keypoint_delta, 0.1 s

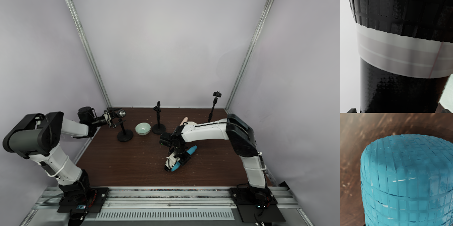R 74 646 365, 12 99 7, -66 3 75, 58. L -302 471 572, 81 6 58, 36 72 -59, 79. Camera 670, 1 62 79, 100 -2 0

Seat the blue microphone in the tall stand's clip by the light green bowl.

R502515505471502532526499468 L500489500499500503499483497
